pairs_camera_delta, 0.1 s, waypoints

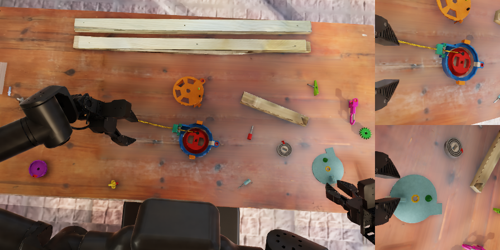R 497 208 1041, -12 -28 95, 97 -24 5, 33. L -181 17 1019, 42 24 88, -8 97 -23, 59. Camera 1122, 0 -23 -97

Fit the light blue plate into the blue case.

R: position x=+8 y=-4 z=+6 rotation rx=+0.2 ry=+0.1 rz=+0.0 grip=-1 | L: position x=+0 y=+0 z=+0 rotation rx=+0.0 ry=+0.1 rz=+0.1 grip=+1
